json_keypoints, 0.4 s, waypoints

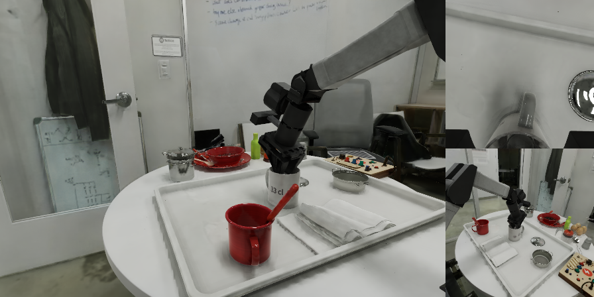R 497 54 79, 44 5 -90, 11 -99 0, 30. Camera 51 482 316, 85 -46 -25, -49 -87 -3
{"arm": {"points": [444.3, 48.4, 186.5, 494.2, 79.1, 78.8, 499.8, 28.9, 78.9]}}

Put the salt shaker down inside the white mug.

{"arm": {"points": [444.4, 48.5, 185.8, 493.5, 86.7, 78.1, 500.7, 21.5, 78.2]}}
